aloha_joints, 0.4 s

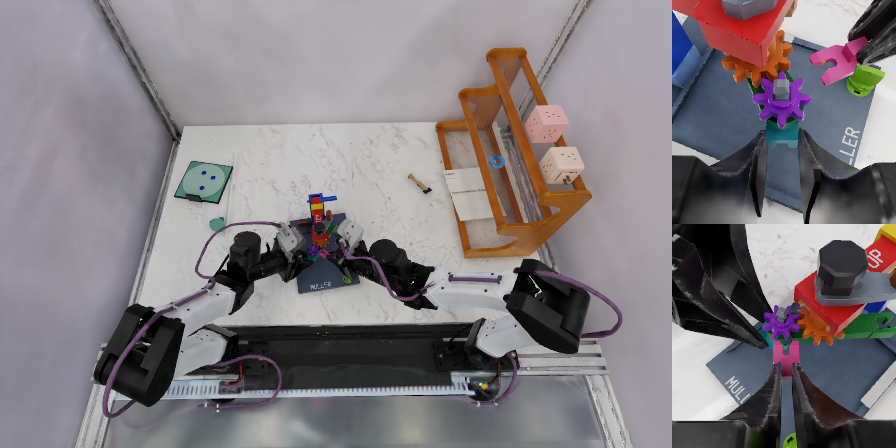R joints 58 82 33 32 4 -1, 219 44 130, 54 79 -28, 83 -56 1, 7. L joints -22 66 14 26 35 14, 236 108 78, 46 -81 -35, -86 -51 3, 20. Camera -167 28 953, 50 0 -87, -1 -100 -1
[-0.392, 1.150, 0.248, 0.460, 0.610, 0.248, 0.24, 1.019, 1.436, 0.576, 0.565, 0.064, -0.009, 0.08]

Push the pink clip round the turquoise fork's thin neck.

[-0.392, 1.167, 0.241, 0.490, 0.621, 0.248, 0.00, 1.017, 1.481, 0.646, 0.517, 0.060, 0.001, 0.00]
